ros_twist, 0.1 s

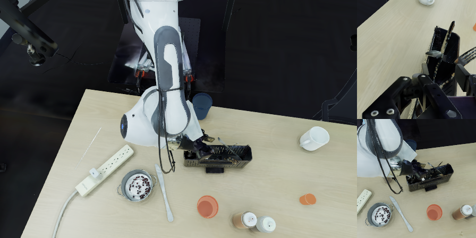R 527 258 158, -16 80 -57, 92 33 20, 42. Camera 817 164 893, -46 -5 -89, -11 99 0

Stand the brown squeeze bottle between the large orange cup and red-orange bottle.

twist: {linear: {x: 0.008, y: -0.130, z: 0.107}, angular: {x: -0.43, y: -0.16, z: 0.02}}
gripper: {position: 0.042}
